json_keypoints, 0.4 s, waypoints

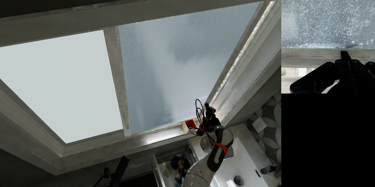R 718 -511 372, 100 -1 -1, 1 2 100, 0. Camera 154 -15 1387, 57 -6 -82, -11 -99 0
{"arm": {"points": [598.1, -510.9, 373.5, 717.9, -511.7, 361.9, 718.2, -511.3, 381.9]}}

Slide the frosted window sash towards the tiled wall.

{"arm": {"points": [603.2, -530.6, 373.2, 722.8, -532.0, 359.1, 723.4, -531.9, 379.2]}}
